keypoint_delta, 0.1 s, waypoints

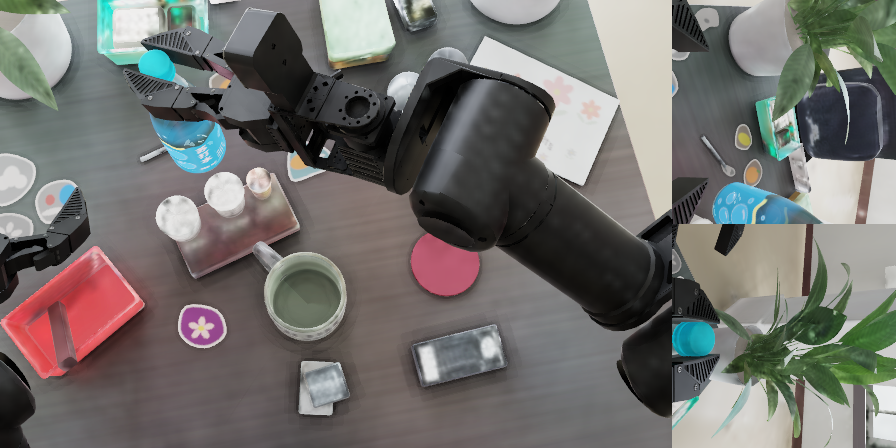R -181 661 341, -85 35 40, 43 1 90, 30. L -328 780 265, 15 59 79, 98 -1 -17, 108. Camera 967, 0 96 27, 100 0 0

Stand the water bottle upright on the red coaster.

R498491499512496528487495474
